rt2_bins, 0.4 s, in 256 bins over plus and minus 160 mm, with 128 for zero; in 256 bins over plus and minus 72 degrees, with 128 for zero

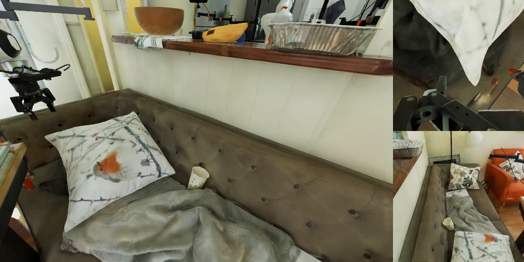R 147 410 312, 8 -16 -98, -55 -83 9, 88. Camera 378 -449 660, 45 70 -55, 85 -52 3

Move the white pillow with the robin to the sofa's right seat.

0 125 128 126 128 129 131 0
